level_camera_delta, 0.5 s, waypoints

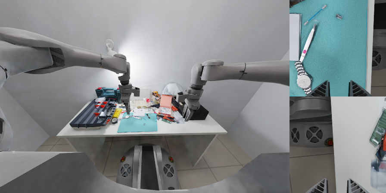R 294 430 426, 0 100 0, 4 0 100, 26. L -126 430 497, 0 100 0, 4 0 -100, 26. Base. Camera 585, 0 50 86, 100 0 0

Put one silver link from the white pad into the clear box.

R500500500500500500501 L500500500500500500501 B524502500
